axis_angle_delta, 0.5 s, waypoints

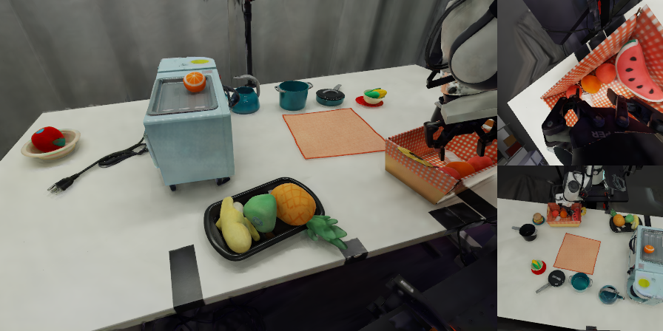R 368 -254 77, -24 -24 -94, 60 72 -34, 69. Camera 139 386 437, 72 -30 -63, -40 -91 -3

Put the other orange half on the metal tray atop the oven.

position: -1.1 -1.1 -4.0; rotation: -0.30 -0.15 -0.94 0.6; gripper: 6.9
